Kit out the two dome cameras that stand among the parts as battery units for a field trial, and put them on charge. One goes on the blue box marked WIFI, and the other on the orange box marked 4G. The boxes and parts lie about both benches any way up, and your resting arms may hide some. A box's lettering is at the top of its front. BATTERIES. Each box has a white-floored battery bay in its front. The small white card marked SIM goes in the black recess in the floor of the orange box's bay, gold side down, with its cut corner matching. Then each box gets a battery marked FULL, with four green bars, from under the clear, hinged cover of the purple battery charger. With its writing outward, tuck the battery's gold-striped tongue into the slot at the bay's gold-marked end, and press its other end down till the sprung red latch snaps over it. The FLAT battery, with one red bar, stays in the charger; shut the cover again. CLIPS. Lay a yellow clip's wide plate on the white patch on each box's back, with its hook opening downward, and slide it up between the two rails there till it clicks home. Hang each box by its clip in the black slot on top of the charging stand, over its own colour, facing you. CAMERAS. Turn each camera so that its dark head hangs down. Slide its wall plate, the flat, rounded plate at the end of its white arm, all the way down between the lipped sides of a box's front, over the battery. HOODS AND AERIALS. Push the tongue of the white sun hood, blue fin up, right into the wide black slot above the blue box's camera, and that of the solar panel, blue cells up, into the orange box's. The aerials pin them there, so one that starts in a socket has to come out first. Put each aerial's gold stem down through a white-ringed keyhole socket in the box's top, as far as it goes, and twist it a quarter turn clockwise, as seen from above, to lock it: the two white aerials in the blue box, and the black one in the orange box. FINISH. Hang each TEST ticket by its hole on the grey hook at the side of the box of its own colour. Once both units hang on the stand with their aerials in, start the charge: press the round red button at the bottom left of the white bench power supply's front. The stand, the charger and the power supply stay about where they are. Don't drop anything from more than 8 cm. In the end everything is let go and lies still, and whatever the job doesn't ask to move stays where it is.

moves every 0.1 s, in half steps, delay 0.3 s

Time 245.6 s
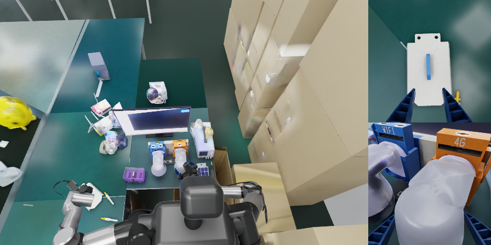C557 R496830378451543576584498555093e592779316 L341829330461587530560500580037e387732257

R501506498
R501506496
R501506496
R501506496
R501506498
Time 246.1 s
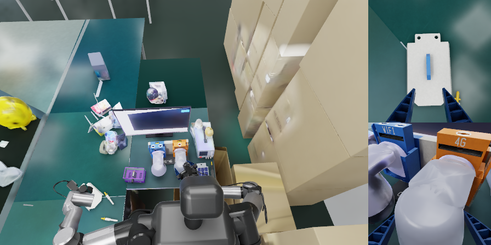C557 R496830379451543576584498555093e592780315 L341829330461587530560500580037e387732257

R501504498
hold
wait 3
R500500500500500500514
R500500500500500500509
R500500500502500501507
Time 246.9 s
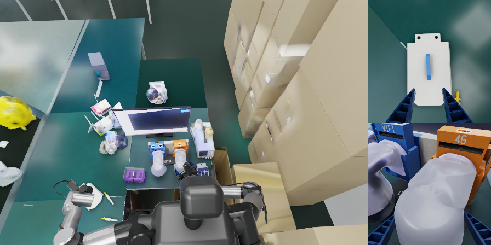C557 R496831378451544576584498555093e592780315 L341829330461587530560500580037e387732257

hold
hold
hold
hold
hold
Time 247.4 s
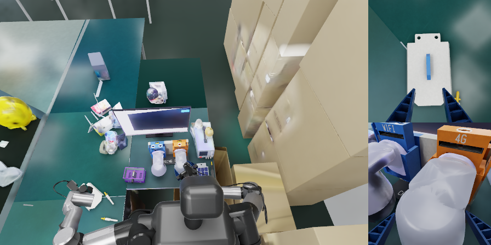C557 R496831378451543576584498555100e592780315 L341829330461587530560500580037e387732257

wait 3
R513488479
R526476458
R548462432
R560452413
R573494438482514496500
